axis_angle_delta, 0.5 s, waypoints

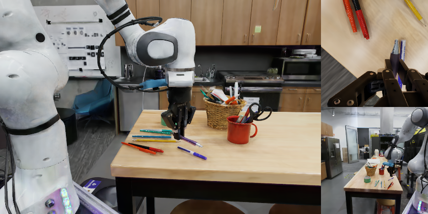R 343 -159 65, 0 0 -100, 98 -18 0, 13. Camera -199 -513 337, 76 60 -27, 62 -79 -1

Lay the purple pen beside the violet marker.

position: 0.2 0.2 -3.2; rotation: -0.17 0.23 0.96 1.4; gripper: 0.0
